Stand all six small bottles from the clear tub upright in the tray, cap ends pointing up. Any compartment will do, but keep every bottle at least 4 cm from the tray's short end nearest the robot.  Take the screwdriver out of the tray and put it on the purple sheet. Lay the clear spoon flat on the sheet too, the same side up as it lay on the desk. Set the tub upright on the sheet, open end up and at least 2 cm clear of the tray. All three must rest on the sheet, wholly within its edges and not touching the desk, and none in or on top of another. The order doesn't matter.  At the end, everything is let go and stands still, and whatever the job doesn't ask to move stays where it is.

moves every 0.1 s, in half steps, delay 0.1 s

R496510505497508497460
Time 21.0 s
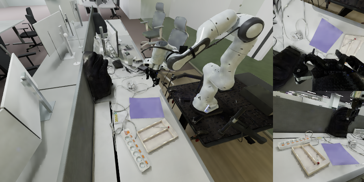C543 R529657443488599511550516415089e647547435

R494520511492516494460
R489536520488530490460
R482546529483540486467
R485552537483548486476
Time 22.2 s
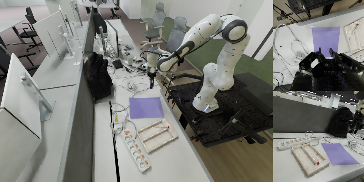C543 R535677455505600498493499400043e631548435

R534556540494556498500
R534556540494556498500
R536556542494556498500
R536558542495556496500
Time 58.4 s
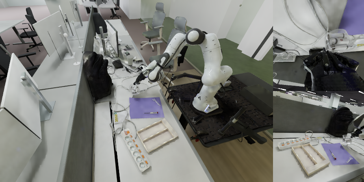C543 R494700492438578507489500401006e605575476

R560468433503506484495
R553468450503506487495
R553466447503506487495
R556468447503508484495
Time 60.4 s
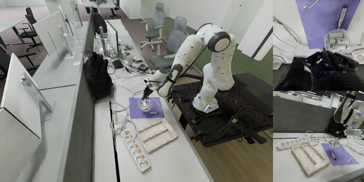C543 R515700439462592508499508400006e607558424

R549464414490506490495
R543466432489506491495
R543470427488506490495
R548474425488506490495
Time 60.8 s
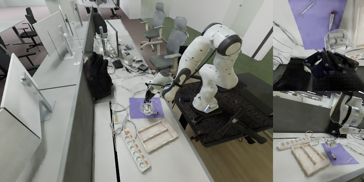C543 R519699428466594508500509400006e613557415

R549474417487506487495
R544476430488508490495
R545478426486506489495
R547480422487506487495
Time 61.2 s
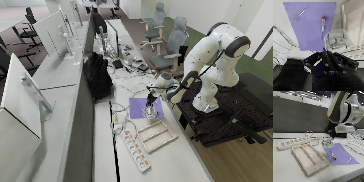C543 R523698417470595509502510400006e618556409

R549480414486506486495
R542480429486508489495
R543482424486508486495
R544482423487506484495
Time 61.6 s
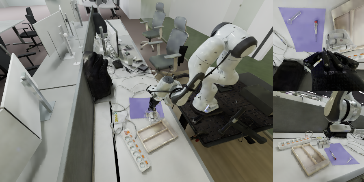C543 R528698406474596508504509401006e623555407

R545480413485506483495
R535478428487506487495
R535478425487506487495
R537478422487506484495
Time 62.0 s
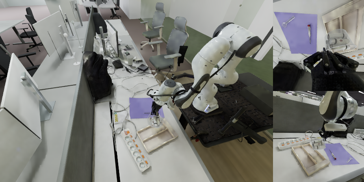C543 R533698395479597507506509401006e625554405

R542478410488506483495
R535478425489508486495
R536478421490508484495
R538478418488506483495
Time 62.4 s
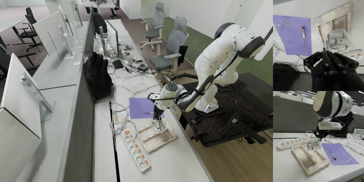C543 R537698385483598506508508401006e627554404

R541480407489506481495
R533480424490508484495
R534480420490508484495
R535482415491508482495
